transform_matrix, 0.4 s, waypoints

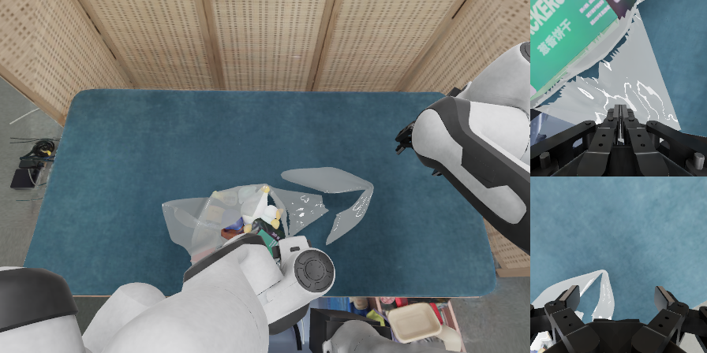R 440 -324 271, 0 0 -100, -52 -85 0, 85. L 152 -61 60, -5 2 -100, 27 -96 -4, 2. Camera 139 16 881, 35 2 -94, 8 -100 1
right matrix: 0.854 -0.521 -0.004 0.440 -0.521 -0.854 0.002 -0.324 -0.005 0.000 -1.000 0.271; gripper: 0.085
left matrix: 0.962 0.270 -0.051 0.152 0.271 -0.962 0.022 -0.061 -0.043 -0.035 -0.998 0.060; gripper: 0.002

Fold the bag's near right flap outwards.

right matrix: 0.854 -0.521 -0.004 0.440 -0.521 -0.854 0.002 -0.323 -0.005 0.000 -1.000 0.271
left matrix: 0.962 0.270 -0.035 0.156 0.271 -0.962 0.026 -0.063 -0.027 -0.035 -0.999 0.056; gripper: 0.000
